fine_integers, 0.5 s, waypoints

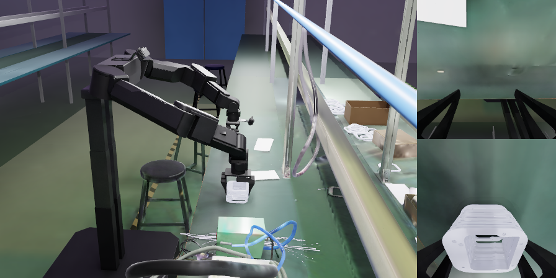R 519 -240 27, 0 1 -100, 100 1 0, 86. L 473 250 85, -2 0 -100, -1 -100 0, 99. Camera 560 -1766 809, -10 93 -34, 99 10 0
51949,-23999,2663,-22084,-22300,-65,8591,47349,24965,8462,-31397,117,262,9921

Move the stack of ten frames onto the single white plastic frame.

51931,-24083,1983,-22236,-22182,-28,7583,47339,24958,8455,-31399,116,265,10000
